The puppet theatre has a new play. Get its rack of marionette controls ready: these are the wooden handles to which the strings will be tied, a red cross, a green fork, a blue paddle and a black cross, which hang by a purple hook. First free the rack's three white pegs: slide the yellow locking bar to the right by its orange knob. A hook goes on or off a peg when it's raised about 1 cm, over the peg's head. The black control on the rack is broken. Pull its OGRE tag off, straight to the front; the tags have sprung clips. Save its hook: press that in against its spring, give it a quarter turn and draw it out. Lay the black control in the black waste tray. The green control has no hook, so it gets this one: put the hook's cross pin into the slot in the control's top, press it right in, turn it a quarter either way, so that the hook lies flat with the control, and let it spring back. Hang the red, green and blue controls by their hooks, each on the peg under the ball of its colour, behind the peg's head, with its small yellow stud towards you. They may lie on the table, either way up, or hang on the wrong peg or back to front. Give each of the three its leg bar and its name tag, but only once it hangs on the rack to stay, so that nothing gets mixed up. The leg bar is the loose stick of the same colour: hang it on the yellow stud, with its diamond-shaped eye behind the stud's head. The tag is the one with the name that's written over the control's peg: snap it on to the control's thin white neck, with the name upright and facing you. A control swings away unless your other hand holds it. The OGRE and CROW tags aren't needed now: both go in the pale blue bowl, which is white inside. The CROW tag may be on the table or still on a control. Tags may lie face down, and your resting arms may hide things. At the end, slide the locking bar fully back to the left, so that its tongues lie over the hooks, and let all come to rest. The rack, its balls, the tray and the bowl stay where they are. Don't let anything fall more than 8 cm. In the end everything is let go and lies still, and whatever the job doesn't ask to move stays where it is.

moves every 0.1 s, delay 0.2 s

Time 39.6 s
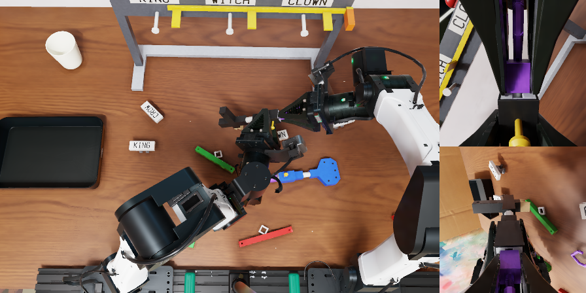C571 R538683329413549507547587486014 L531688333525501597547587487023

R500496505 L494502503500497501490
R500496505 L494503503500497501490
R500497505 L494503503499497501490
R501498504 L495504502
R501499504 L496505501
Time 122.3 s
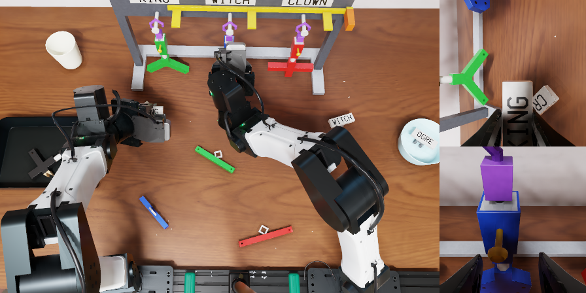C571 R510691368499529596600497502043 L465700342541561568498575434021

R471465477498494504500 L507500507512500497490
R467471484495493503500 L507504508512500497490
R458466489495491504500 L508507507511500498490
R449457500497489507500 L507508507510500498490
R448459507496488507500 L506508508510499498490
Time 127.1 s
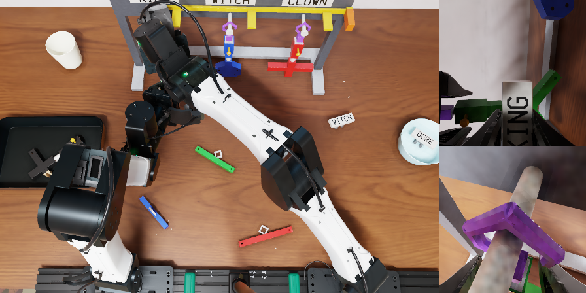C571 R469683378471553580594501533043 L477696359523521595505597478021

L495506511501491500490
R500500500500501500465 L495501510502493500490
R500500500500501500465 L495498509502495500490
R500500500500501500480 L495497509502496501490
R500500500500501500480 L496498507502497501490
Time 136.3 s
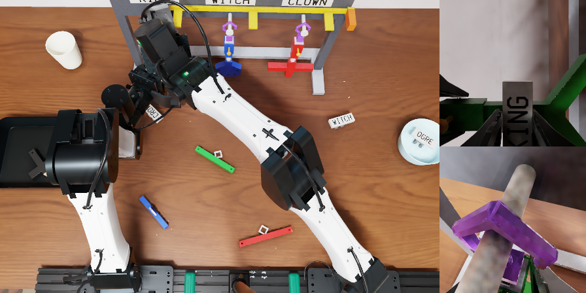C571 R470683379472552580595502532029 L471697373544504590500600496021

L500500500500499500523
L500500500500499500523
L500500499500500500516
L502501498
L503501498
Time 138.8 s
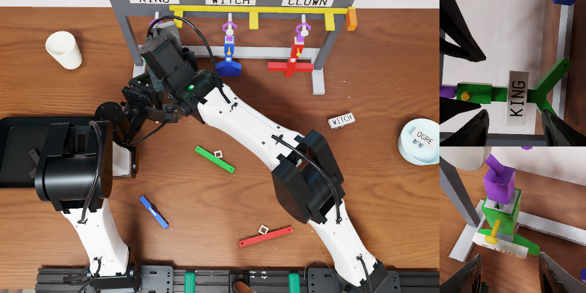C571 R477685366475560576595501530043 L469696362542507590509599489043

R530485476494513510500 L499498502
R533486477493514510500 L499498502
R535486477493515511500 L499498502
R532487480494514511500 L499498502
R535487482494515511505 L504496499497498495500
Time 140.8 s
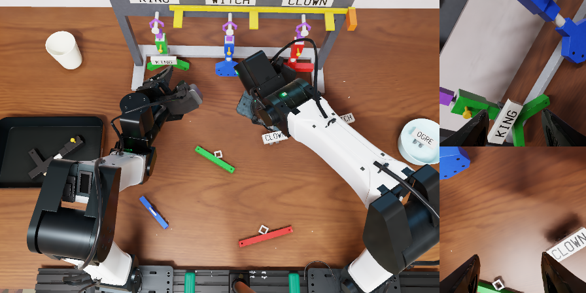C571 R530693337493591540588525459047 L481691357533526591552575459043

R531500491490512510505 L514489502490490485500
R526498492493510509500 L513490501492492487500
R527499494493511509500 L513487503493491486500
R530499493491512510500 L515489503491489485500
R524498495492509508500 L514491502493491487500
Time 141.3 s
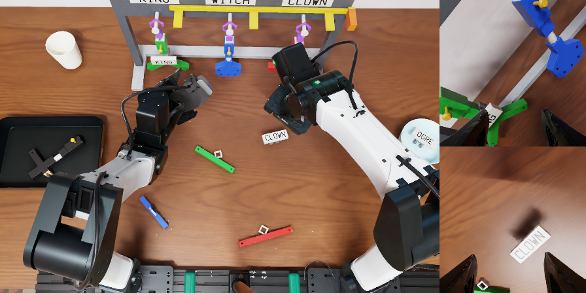C571 R543696335491596528578524442051 L486688356528533590567560457043

R527499498492510508500 L515487504494489486500
R528501500491511509500 L515488504492488485500
R522500504493509508500 L514489504494490487500
R524501509493510508500 L515486506495488486500
R527501510492511509500 L516488506493486486500
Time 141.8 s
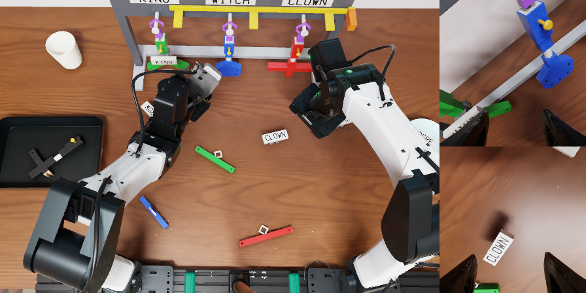C571 R557699332487598513565518426051 L493686357523540588581543459043

R522499510495509508500 L515489506494489488500
R526500512494509508500 L515490508494488487500
R528500513492510508500 L516495509492486487500
R523500514495507507500 L516499508494488489500
R526502515494508507500 L518501510494487489500
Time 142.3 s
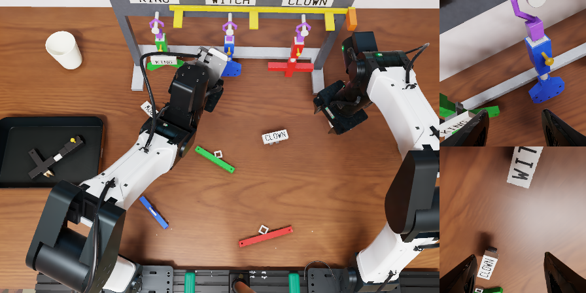C571 R569701334480598501550511414051 L498679359517545588591526469043

R525500515494508507500 L517505510492486490500
R524501517495508507500 L517504511493487490500
R522502515496507506500 L515503511495488491500
R518500515498505505500 L512505510496489493500
R515499515499504504500 L512507509496490494500
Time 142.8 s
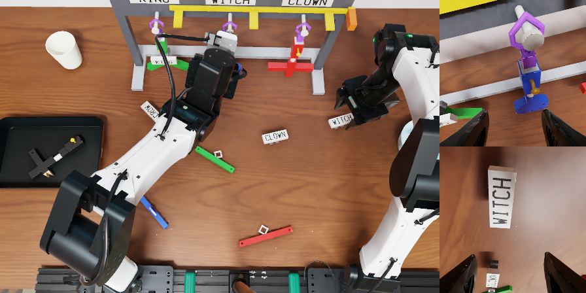C571 R580704337473596490537501407051 L504676362510549586598511482043

R513499513499503504500 L511509507496492496500
R511499511499503503500 L509509507497494497500
R510499511500502503500 L508509506497495498500
R508499509501502503500 L508511505497496499500
R505498508 L510511505497496499500
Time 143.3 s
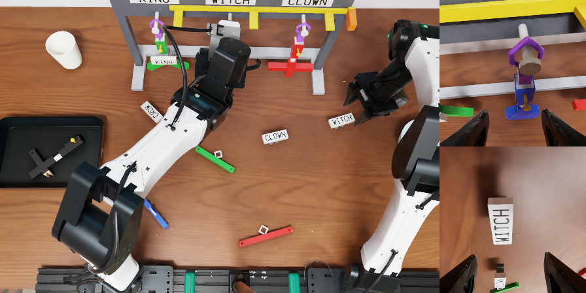C571 R585705340469594486532497405051 L507674365506551586600502492043

R503498506 L511511506497496499500
R501497506 L511511506497495499500
R501497506 L509512505498497500500
R501497506 L506513503498498501500
R502498505 L505514502498499502500
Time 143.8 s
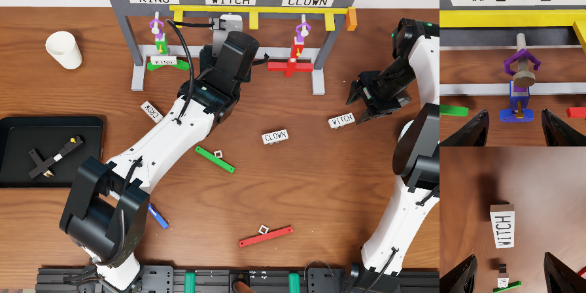C571 R586705341467594487530497405051 L509673366504552585600498497043

R501499504 L505514502498500503500
R501499502 L505514502498500503500
L506514502498500503500
L505512501498500503500
L503506501
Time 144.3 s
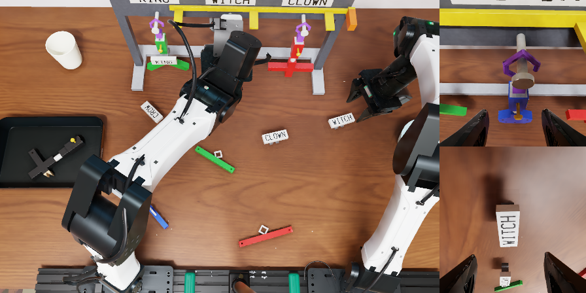C571 R586705342466593488531499405051 L510675366502553585600499498043

hold
hold
hold
hold
hold
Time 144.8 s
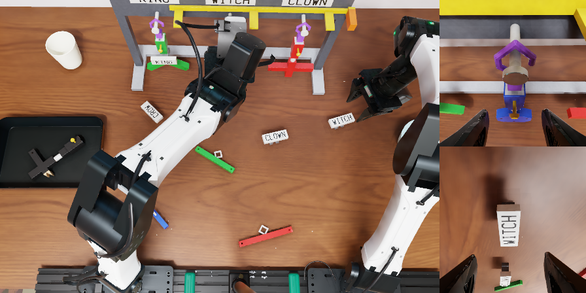C571 R586705342466593488531499405051 L510676367501553585600500498043

R499505499
R498509499
R496517496500501500500
R493524492
R492521489
R491514491
R492511494
R491509495
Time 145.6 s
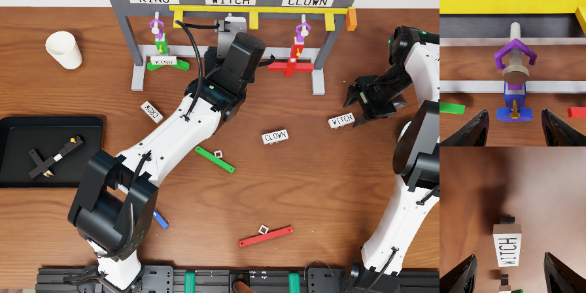C571 R586712341466593489531500405051 L510676367501553585600500498043

R491508495
R490508496
R490509496
R490510496
R490510495
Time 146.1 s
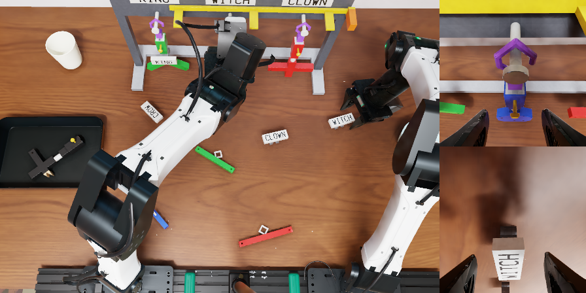C571 R585715342466594490530501405051 L510676367501553585600500498043

R491508494
R492507493
R493506494
R493506494
R494504495
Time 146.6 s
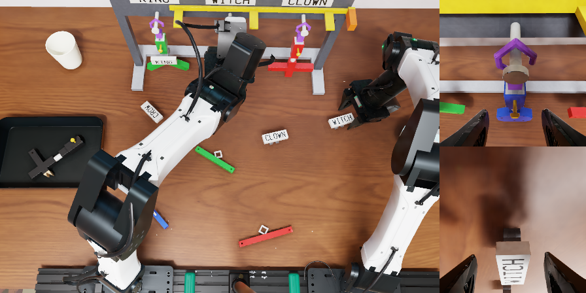C571 R584717342466594490530500405051 L510676367501553585600500498043

R496501497
R499499499
R500498501
R500498501
R500498501
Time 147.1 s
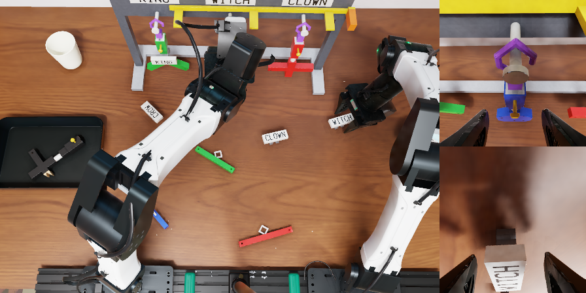C571 R583718340466593488530498405051 L510676367501553585600500498043

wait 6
R500498500501500500460
R500498500501500500460
R500498500501500500477
R500498500501500500486
R501498500501500500486
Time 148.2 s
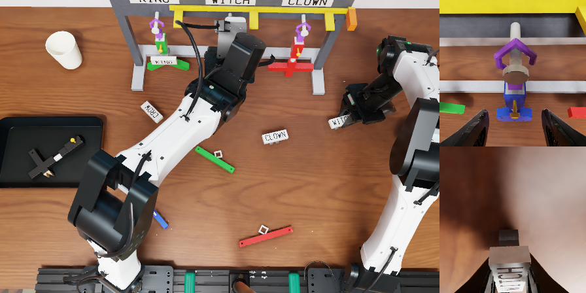C571 R582718340466593488530499404022 L510676367501553585600500498043

R501498500501500500486
hold
R501498501
hold
hold
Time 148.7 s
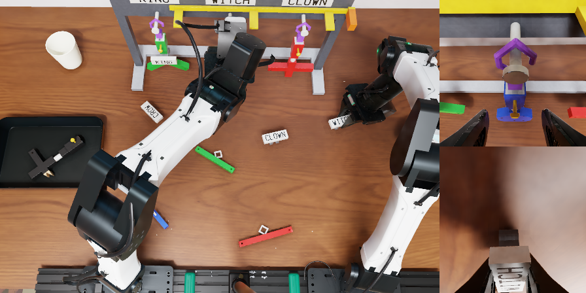C571 R582718340466593489530499404022 L510676367501553585600500498043

R500495500
R500490500
R497479501502501500490
R494469504504501500490
R482469508510502501490
R471474514516504502490
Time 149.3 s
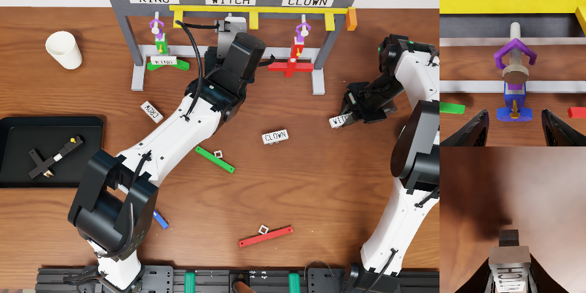C571 R582714340466594490529501404022 L510676367501553585600500498043

R460484512519505504490
R455493507517506505490
R468499500508506505490
R468501500508506505490 L500503503
R466501506513507505490 L500505507
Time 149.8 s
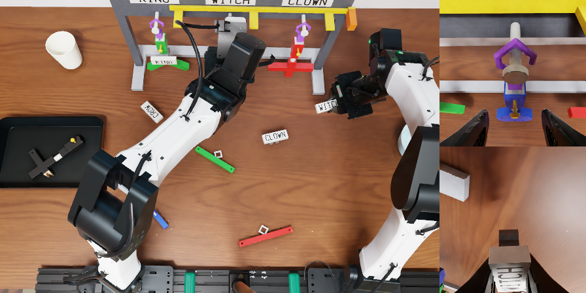C571 R568706346464591518527529408022 L510676367501553585600500498044

R473501502508506504490 L500505507
R469499500508506504490 L500508514
R467500506513507504490 L500509520501501498500
R475502502509506502490 L500508517
R474504501508507502490 L496510517
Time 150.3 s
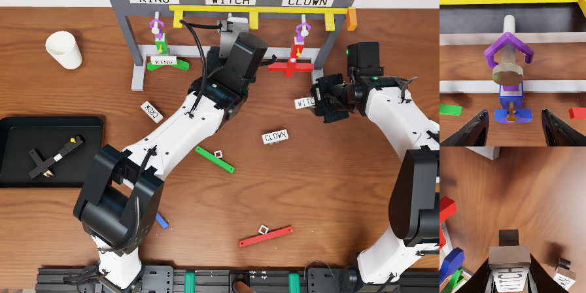C571 R555704350460581542520552417022 L512679370502553585600500497044

R473503508513508502490 L496508520
R481505505509508501490 L497504517
R478506503508508501490 L495505513
R475504509513510501490 L496503511
R481504507509508500490 L496500510
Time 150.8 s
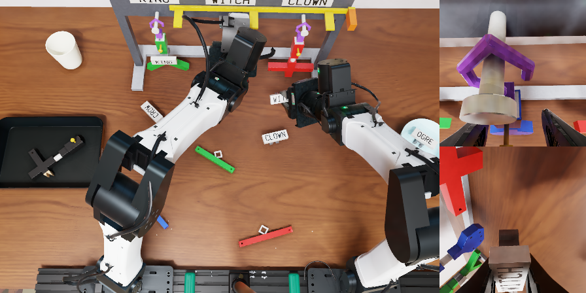C571 R542703352457569558513568428022 L512684375502554584600501497043

R480508505509509500490 L495499508
R477507510513510500490 L494499506
R484511508509509499490 L495498506
R482522505507510498490 L495498505
R479522509510511499490 L495498505
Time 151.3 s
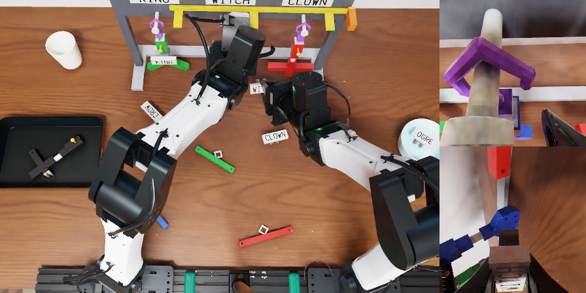C571 R527697355456549575506585448022 L513684376503554584600501496044

R485522508507510498490 L495499504
R485525507506509497490 L497500502
R487520510508510498490
R485519510509510498490
R492520507504508497490
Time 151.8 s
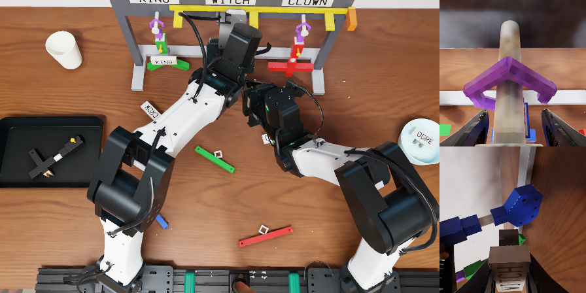C571 R517697358459532586500594465022 L511684377503553584600499497044

R495514511504507497490 L500501500499500501465
R495507515506507498490 L500501500499500501465
R491506515506506498490 L500500500500500500484
R491506513506505498490 L503500498500501500486
R495506512504504497490 L503501498500501500486
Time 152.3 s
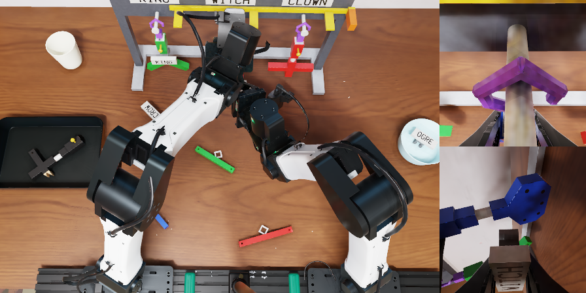C571 R512699359463524590497596473022 L511684378502554584600499498023

R498507513503504497490 L502501498500501500486
R499505514502504497490 L501501499
R499505515502503497490
R499504516503503497490
R500507514502503496490
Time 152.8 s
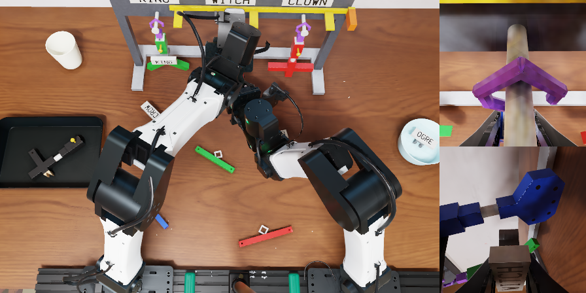C571 R510697361464519591496597478022 L511684378502554584600499497023

R501509511501503496490
R501509510501503497490
R501508509500503497490 L500502499
R501509509500503497490 L500502499
R501508509500503497490 L499502499
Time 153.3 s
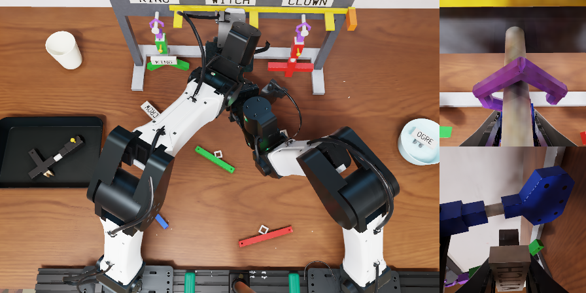C571 R510697362464518591497598479022 L511683378503553585600499497023

R502509507500502498490 L499501499
R502506504 L499502499
R501503502 L500502499
R501499502 L499502499
R501498501 L499502499
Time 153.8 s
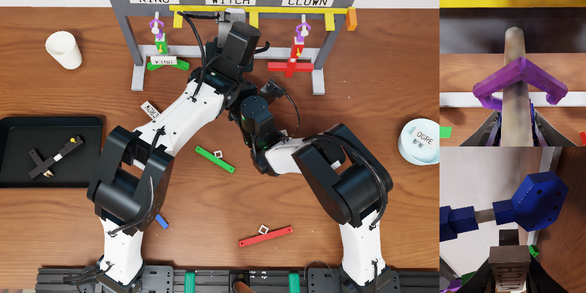C571 R510699364466519592499598479022 L511683378503553585600499497023

L499502499
L500501498
L500501499
L499501499
L499501499
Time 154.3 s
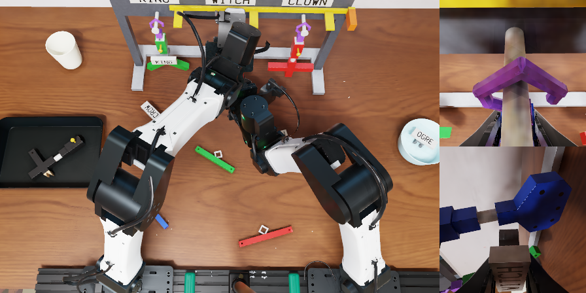C571 R510699365466518592498598480022 L511683378503553585600499497023

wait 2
R500500501
R501500502501500499490
R502497504503500499490
R503496506505500498490
R503495507506500498490
R502494508506500497490
R501494507505499497490
R499493506504499498490
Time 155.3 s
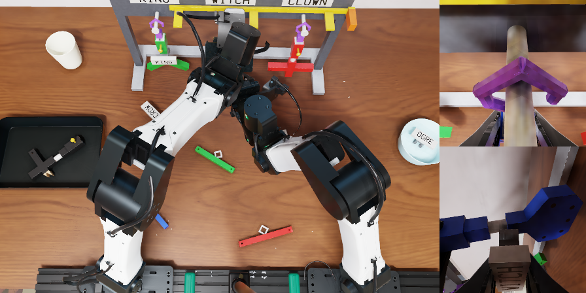C571 R512697367468513594499599486022 L511684378503553585600499497023

R498493505
R497493504
R497494503
R498494503
R498494503
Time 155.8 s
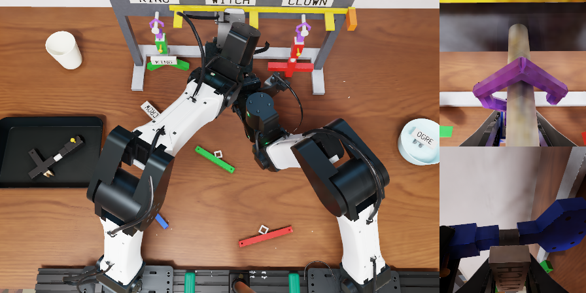C571 R512696369469510594500599489022 L510684378502553585600500497023

R498494503
R498495503
R498495504
R499496505
R500497505502500500490
R502497504
R502497503
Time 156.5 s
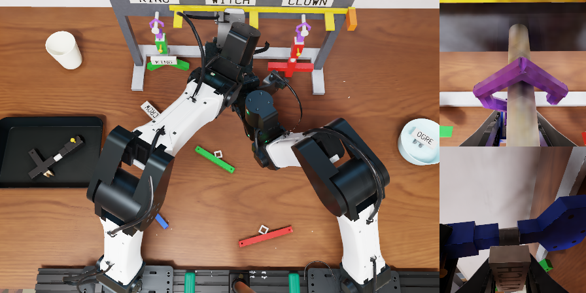C571 R511696369466511594501599489022 L510684378502553585600500497023

R503497502
R503497502
R503497502
R503497502
R503498502
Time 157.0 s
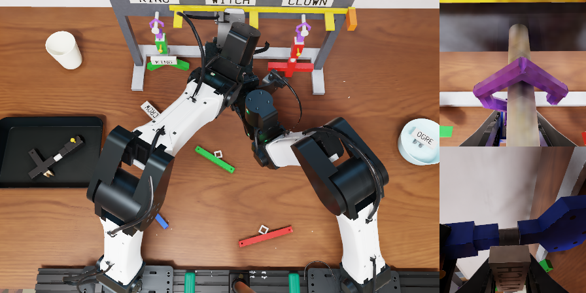C571 R511696370466511593501599489022 L510684378502553585600500497023

R503497502
R503498502
R503498501
R503498501
R502498501
R502498501
R502498501
R502498501
R502498502
R502498502501501500490
R503499504502501500490
R503499506503501500490
R503500509503500500490
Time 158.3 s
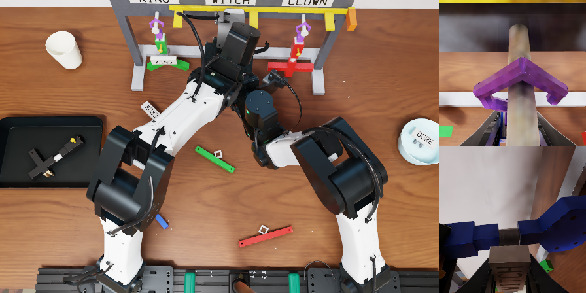C571 R511696370466509594501600491022 L510683378503553585600499497023

R502500510503500500490
R500500509
R500500508502500500490
R499500507 L498502500
R500501507 L499502500
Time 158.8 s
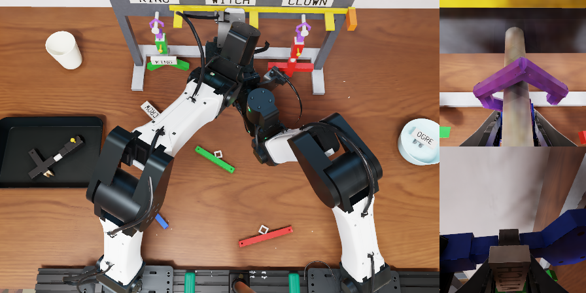C571 R512695373467505594501600495022 L511683378504553585600498497023

R501501505 L501503499
R502502504 L502503498
R503502504 L502503498
R503501504 L502503498
R502502503 L502503498
R501502502 L502503498
R500502501 L502503498
R499502499 L502503498
R499502499 L502502498
R500502499 L502502499
R500502499 L502502499
R500502499 L502502499
R499502499 L502502499
R499502499 L502502499
R500502499 L502502499
R500502500 L502502499
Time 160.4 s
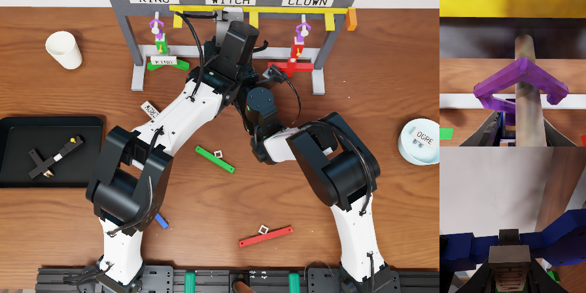C571 R511695374466504594501600496022 L510683378503552585600498498023

R499502500 L502502499
L501502499
L501502499
L501502499
hold
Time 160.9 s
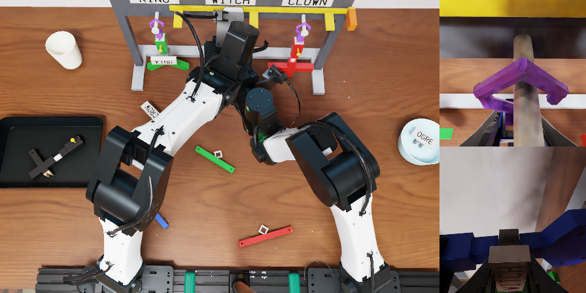C571 R511695374467504594501600496022 L510683378503552585600498498023

hold
L501501499
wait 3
R500501500500499500523
R500501500500499500523
R500500500500499500516
R499496500 L501502499
R499496500
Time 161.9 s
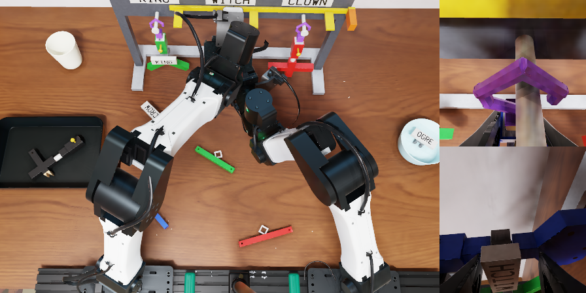C571 R511697374467505594501600495043 L510683378502552585600499498023

R499496500
R499496500
R499496500
R499496500
R499496500
R501496497
R502497494
R506497483 L501501500499500500522
R510498472 L501501500499500500522
R513504462493499499500 L501495504502500499515
